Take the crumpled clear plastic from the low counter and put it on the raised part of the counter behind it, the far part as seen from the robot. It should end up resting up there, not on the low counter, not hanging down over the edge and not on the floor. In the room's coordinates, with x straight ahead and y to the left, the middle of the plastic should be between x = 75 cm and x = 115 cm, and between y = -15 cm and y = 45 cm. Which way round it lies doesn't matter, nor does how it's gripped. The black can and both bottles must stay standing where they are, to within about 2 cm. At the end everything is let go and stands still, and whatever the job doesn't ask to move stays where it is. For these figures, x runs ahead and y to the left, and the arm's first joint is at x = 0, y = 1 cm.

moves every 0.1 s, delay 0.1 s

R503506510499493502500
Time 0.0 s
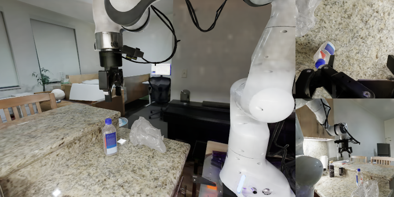C513 R470535373501600501484501401088e587446356

R507512520498487503500
R510517530497481505500
R513519536496478506500
R515519536496476507500
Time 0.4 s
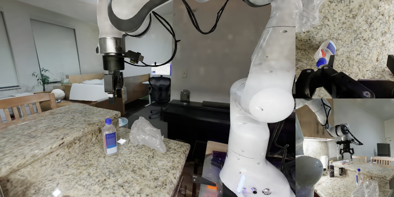C513 R472539380499600500499500400088e587446357

R516518534496475508500
R517517532496474508500
R517516532495474509500
R516516532495475509500
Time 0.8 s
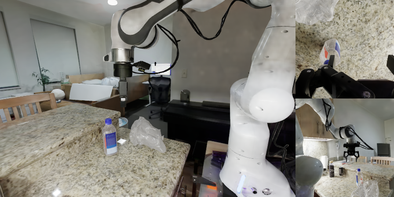C513 R476546392495600495525496403088e589446359

R515516532495475509500
R514517531496475509500
R512517531496474509500
R511518531496474508500
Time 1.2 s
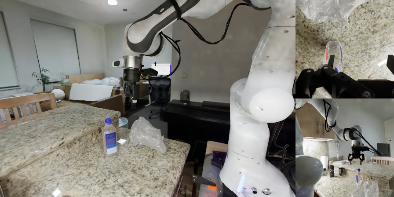C513 R482552403490599489548495413088e589446362

R509520532496474508500
R507521533496475508500
R506522534496475508500
R502515524497482506500
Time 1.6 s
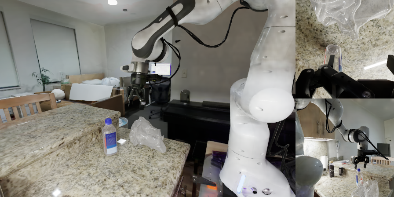C513 R487558412488598482569495428088e587446365

R500513523497483506500
R497510522498484506500
R496509522498484506500
R495506518498489504500
